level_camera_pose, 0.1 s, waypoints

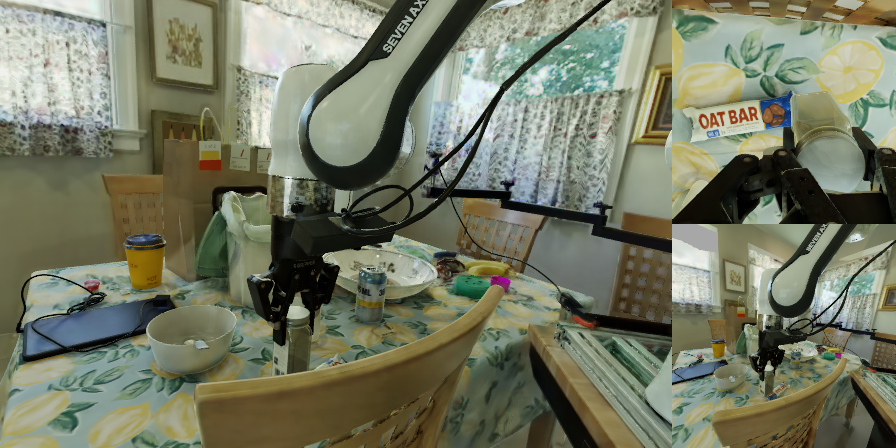R -40 256 456, 0 100 -1, -74 0 -68, 44. Camera 384, 2 21 98, 100 -7 0
R490564364500600499426500432044

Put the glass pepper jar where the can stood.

R475568352501600500422500438004
